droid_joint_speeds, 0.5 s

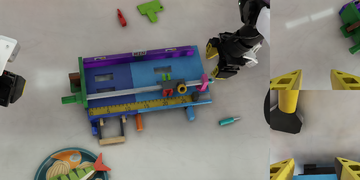R joints -2 136 114 -73 -23 79, 444 -260 35, -6 40 -92, -99 -14 0, 50. L joints -7 76 66 -50 7 11, 327 244 180, 47 -17 -86, -34 -94 0, 35. Camera 3 2 859, 40 -5 -91, -3 -100 4

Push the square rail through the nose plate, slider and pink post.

[0.02, -0.01, -0.03, 0.03, 0.00, 0.03, 0.47, 0.00, 0.00, 0.00, 0.00, 0.00, 0.00, 0.61]
